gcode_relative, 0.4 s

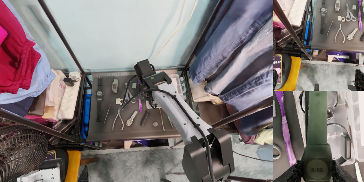R 429 -91 85, 27 -11 -96, -21 -98 5, 38. L 149 185 300, 69 0 -73, 0 -100 0, 94. Camera 152 8 754, 41 -5 -91, -11 -99 0

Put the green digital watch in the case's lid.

T1 G91 G1 X1.3 Y-45.5 Z0.4 A-1.5 B0.1 C-0.1 S26.3
